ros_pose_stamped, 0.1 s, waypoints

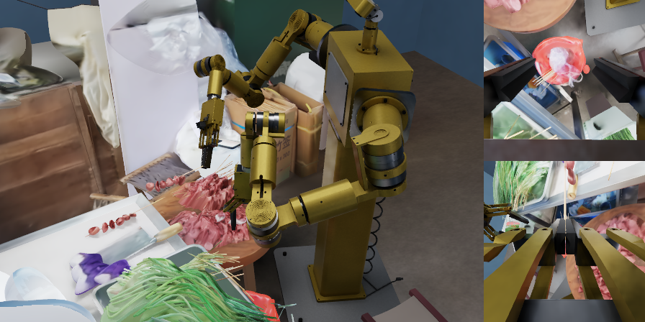R 447 -9 288, 18 77 -61, 54 -60 -60, 0. L 335 255 220, 0 0 -100, -98 21 0, 77. Camera 497 1558 1369, -9 -82 -56, -99 11 0
right_pose: {position: {x: 0.4472, y: -0.0095, z: 0.2880}, orientation: {x: -0.871, y: -0.217, z: -0.200, w: 0.392}}
right_gripper: {position: 0.0005}
left_pose: {position: {x: 0.3350, y: 0.2552, z: 0.2201}, orientation: {x: -0.630, y: 0.777, z: -0.002, w: 0.000}}
left_gripper: {position: 0.0773}

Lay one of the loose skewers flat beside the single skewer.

right_pose: {position: {x: 0.5140, y: 0.0027, z: 0.2752}, orientation: {x: -0.895, y: -0.169, z: -0.214, w: 0.352}}
right_gripper: {position: 0.0000}
left_pose: {position: {x: 0.3349, y: 0.2552, z: 0.2200}, orientation: {x: -0.631, y: 0.775, z: -0.002, w: 0.000}}
left_gripper: {position: 0.0777}
